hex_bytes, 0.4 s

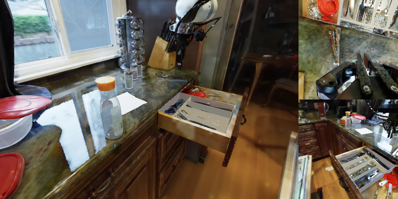R 165 230 802, -1 100 4, -38 3 -92, 12. Camera 326, 0 47 88, 100 0 0

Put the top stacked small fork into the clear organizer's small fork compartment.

59653899A77D87874D905
